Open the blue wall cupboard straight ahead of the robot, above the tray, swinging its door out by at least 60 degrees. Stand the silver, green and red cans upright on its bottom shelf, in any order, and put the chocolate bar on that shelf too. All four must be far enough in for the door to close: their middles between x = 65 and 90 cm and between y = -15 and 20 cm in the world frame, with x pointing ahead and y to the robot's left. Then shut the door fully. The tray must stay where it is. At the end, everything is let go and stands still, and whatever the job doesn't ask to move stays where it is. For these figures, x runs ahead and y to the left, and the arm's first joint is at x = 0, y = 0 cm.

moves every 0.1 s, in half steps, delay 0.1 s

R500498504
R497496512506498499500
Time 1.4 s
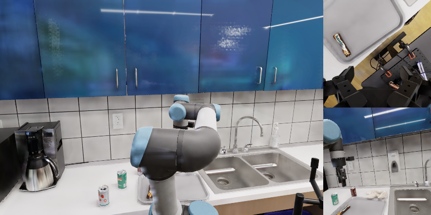C513 R524624514498600498588501452085

R495490526514494498500
R489482543525488497500
R483472561535484494500
R476458574545480493500
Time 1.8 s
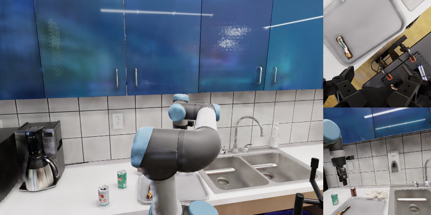C513 R523623517499600503588502453085

R469444585555476492500
R460426594563472491500
R451408597572468490500
R443390594577466490500
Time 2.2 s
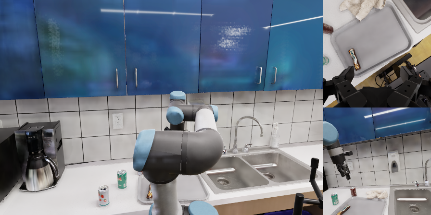C513 R520617527501597525593508463085

R434372587584464489500
R426354574586462489500
R419340560588462487500
R415328541590464488500
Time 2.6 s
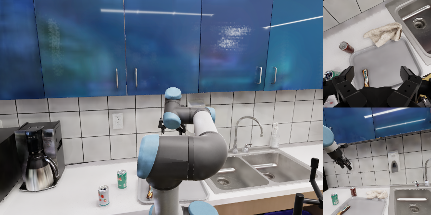C513 R513603539500583555597513481085

R413320523590464488500
R413318503590466490500
R415320483585468491500
R421326465583470491500
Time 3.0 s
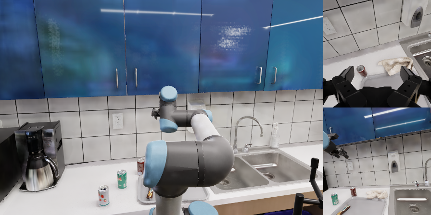C513 R503582543493558581599512500085

R429336452577474492500
R436352443571476494500
R444368438563480495500
R454390439553482496500
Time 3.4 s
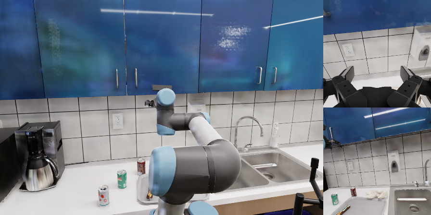C513 R494562539485529594599506514085

R464412446543486497500
R474438457530490497500
R483460470520494498500
R490478481512496499500
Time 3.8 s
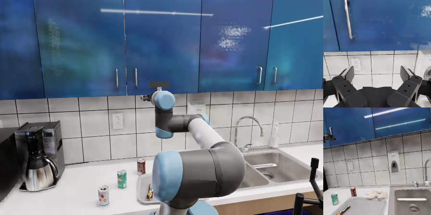C513 R490550534479511597598501521085

R495490487506498501500
R497496492
R499500494
R499500494
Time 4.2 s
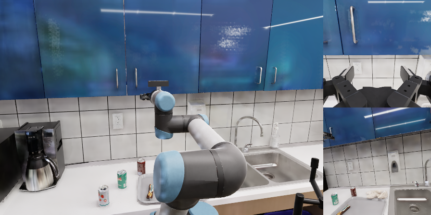C513 R489548532478507597598500522085

R499500494
R500500496
hold
hold
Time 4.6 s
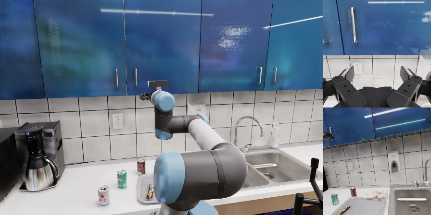C513 R489548531478507597597500522085

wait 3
R500498504
R497486510506500499500
R492470519512500499500
R487452531520498500500
R481434546526498501500
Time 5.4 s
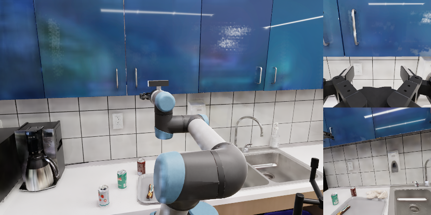C513 R489546532478505597597500522085

R476420558534498502500
R469408567540498502500
R464402575546498505500
R457402578552498506500
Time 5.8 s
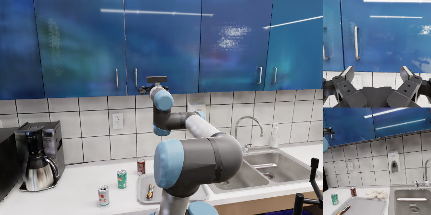C513 R486537537477491597597497523085

R453406577555498508500
R449416577559498508500
R446430571561498511500
R445446564563498513500
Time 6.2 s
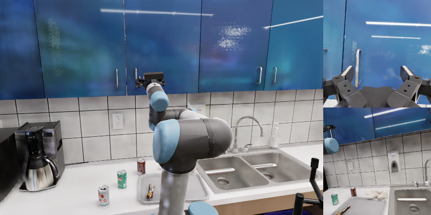C513 R481524545477469592597495523085

R446466556563498515500
R444486548563498515500
R447506541561498517500
R448526531558498518500
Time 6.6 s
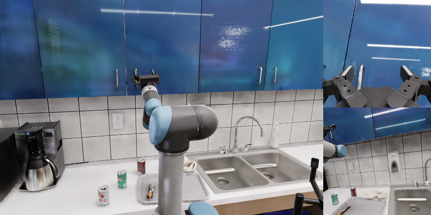C513 R475518551478444580597494523085

R453544523554498518500
R456558515550498518500
R461568510544500517500
R465572506540500516500
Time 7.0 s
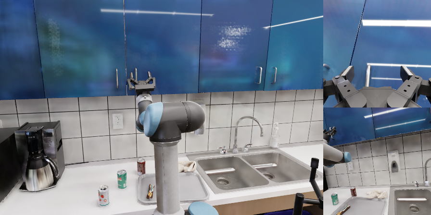C513 R470520553482425564597496522085

R472570503533500516500
R475564503527500513500
R481552504519498508500
R485538504511500505500
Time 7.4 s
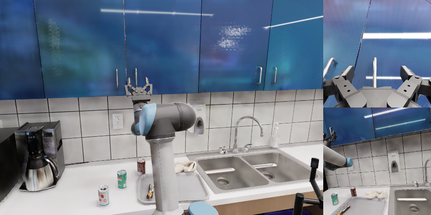C513 R467527553488416552598499522085

R489528507506500503500
R493520507
R493516509
R495514510
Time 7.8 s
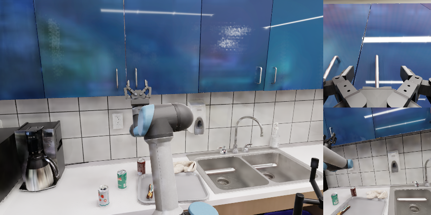C513 R466530553489413548598500522085

R495512508
R497508506
R498504504
hold
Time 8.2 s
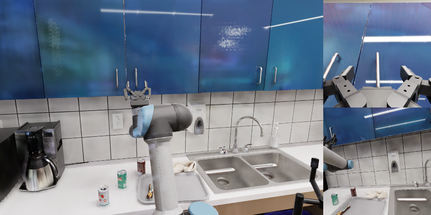C513 R465531554489413549598500522085

hold
hold
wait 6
R499490508500500500460
R498484518500500500460
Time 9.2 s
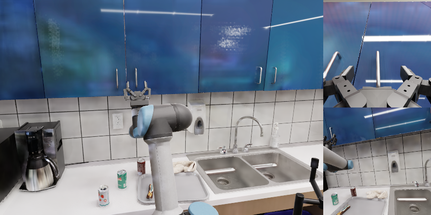C513 R465532554489414549598500522085

R497478526500500500460
R497480528
R495484528500500500460
R495490524500500500460
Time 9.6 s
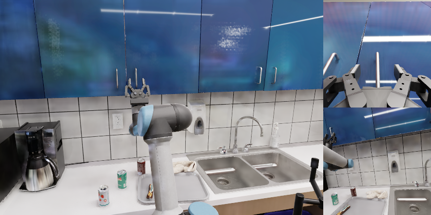C513 R465529556489413549598500522055

R496494522500500500466
R496500518500500500467
R498502516500500500472
R498504514500500500481
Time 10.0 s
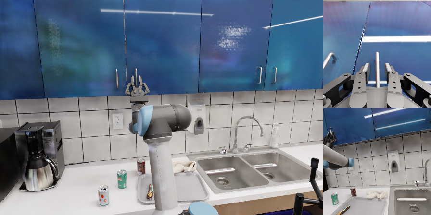C513 R465527558489413548598500522024

R499506512498500500492
R497506512
R497508512
R497506510498498500489
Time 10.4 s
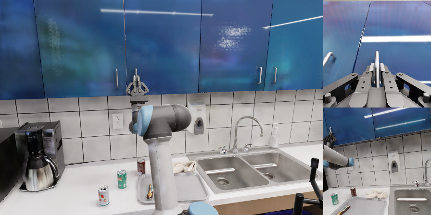C513 R464527558489413548598500522011

R499506506500498500490
R500506502500498500490
R500504500500498500490
R500504496500498498492
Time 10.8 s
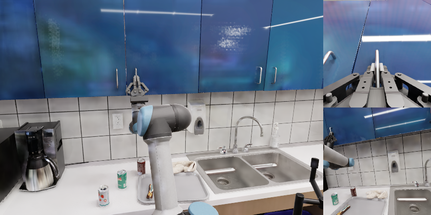C513 R464527559489413549597500523008

R503504492500496498492
R506504481500494500492
R511504471498490500492
R514504461498488500492
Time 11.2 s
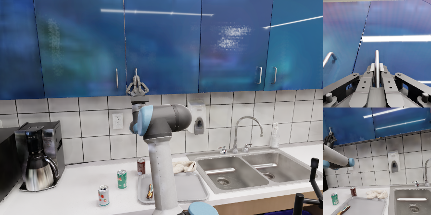C513 R465527558488413548597500524008

R517504458498486500492
R517504454498486500492
R519504454500486500492
R519504452500486500492
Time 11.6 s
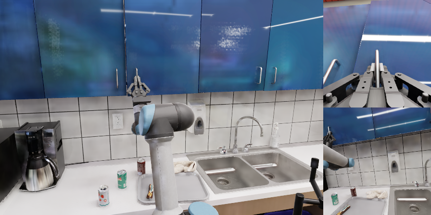C513 R466527553485413548596500529008

R519504452500486500492
R516504462498488500492
R518504462498488500492
R518504462498488500492
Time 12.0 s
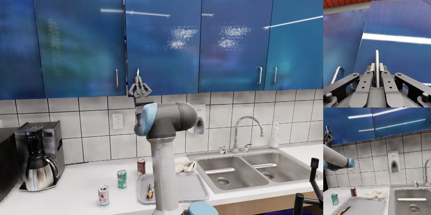C513 R468527548483413546594500535008

R521504458498486500492
R523504456500486500492
R525504456500486500492
R525504454500486500492
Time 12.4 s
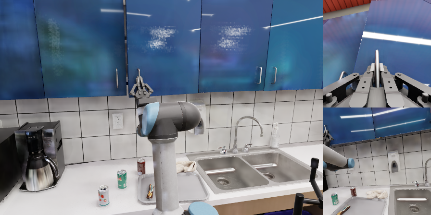C513 R470527543480413545592500540008

R525504454500486500492
R525504454498486500492
R522504464498488500492
R522504464498488500492
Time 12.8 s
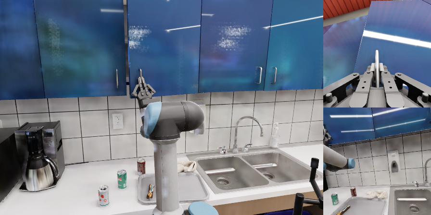C513 R473527538478413544589500546008

R524504464498488500492
R526504461500488500492
R529504459500486500492
R531504459500486500492
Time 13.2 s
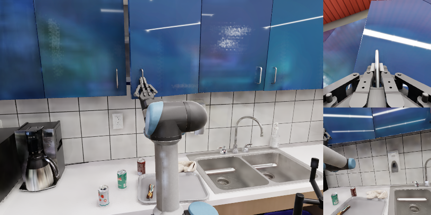C513 R475527534475413543586500550008

R531504459498486500492
R531504459498486500492
R531504459498486500492
R526504467498488500492
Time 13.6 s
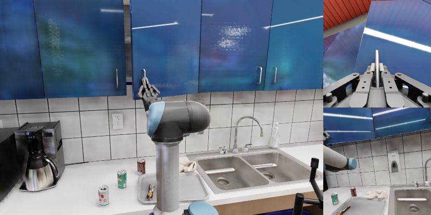C513 R479527529473413541583500556008

R528504467498488500492
R530504467498488500492
R532504465500488500492
R534504463500486500492
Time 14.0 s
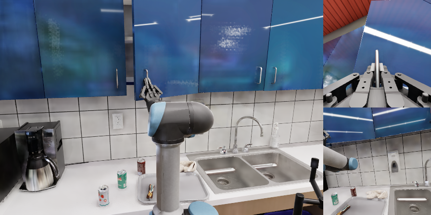C513 R482527525470413540580500560008

R534504463500486500492
R536504464498486500492
R536504464498486500492
R536504464498486500492
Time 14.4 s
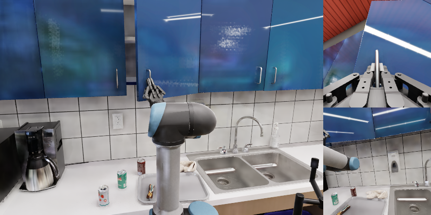C513 R486527521468413537576500565008

R530502469498488500492
R531502471498488500492
R533502471498488500492
R535502470498488500492
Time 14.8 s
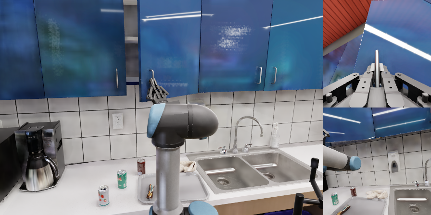C513 R489527517465413536572500569008

R538502468500488500492
R540502468500488500492
R540502468500486500492
R542502468498486500492
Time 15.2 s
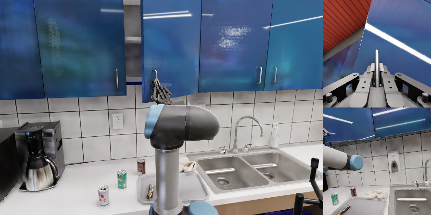C513 R493527513463413534568499573008

R542502468498486500492
R533502473498488500492
R535502476498490500492
R535502476498490502492
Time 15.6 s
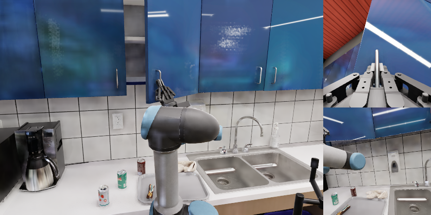C513 R498527509461413531564499577008

R539502476498488502492
R541502474498486502492
R543502474500486500492
R543502474498486500492
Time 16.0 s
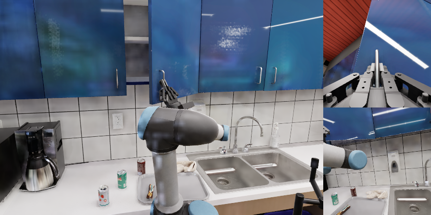C513 R502527506460413529559500580008

R543502474498486500492
R543502474498486500492
R534502480498488500492
R536502482498488500492
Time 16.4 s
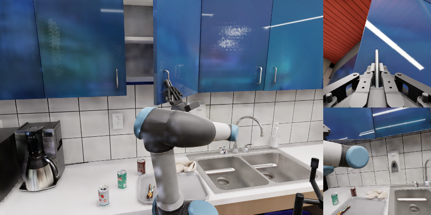C513 R507527503458413527554499584008

R536502482498488500492
R540502482498488500492
R542502480500488500492
R544502481500486500492
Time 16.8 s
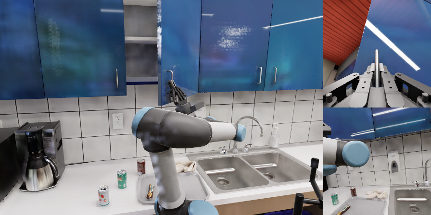C513 R512527500456413524550499587008

R544502481500486500492
R544502481498486500492
R544502481498486500492
R536502484498490500492
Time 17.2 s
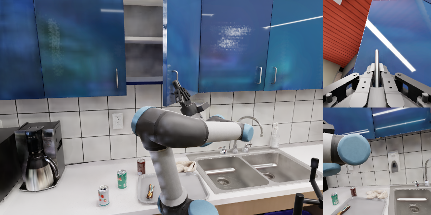C513 R517528498455413521544499590008

R536502486498490500492
R538502488498488500492
R540502486498488500492
R542502486498486500492
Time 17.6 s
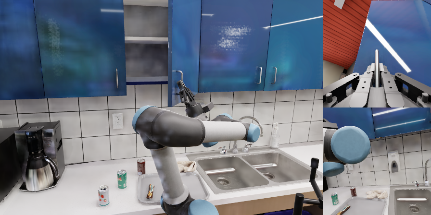C513 R522528496454413519540500592008

R546502487498486500492
R546502487500486500492
R548502487500486500492
R550502487500486500492
